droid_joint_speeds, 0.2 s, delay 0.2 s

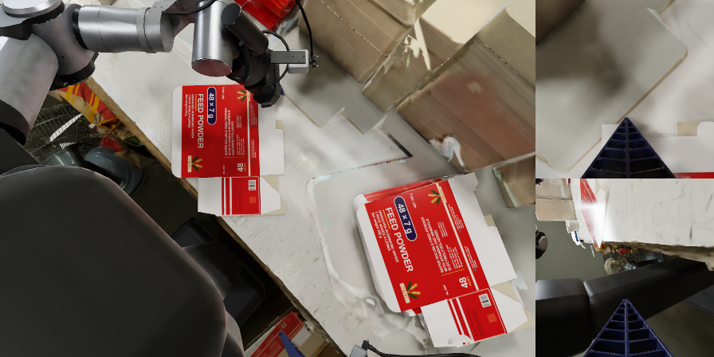R joints 48 -45 -24 -116 -119 88 -110, 56 -238 64, 15 87 -47, -8 -46 -88, 0. L joints -49 52 -44 -100 60 65 86, 453 121 12, 34 -34 -88, -72 -69 -1, 0. Camera 193 -70 739, 11 10 -99, 68 -74 0

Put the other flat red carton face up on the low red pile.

[0.00, 0.00, 0.00, 0.00, 0.00, 0.00, 0.00, 1.00, 0.34, 0.32, 0.14, -0.39, -0.08, -0.05, -0.32, 1.00]
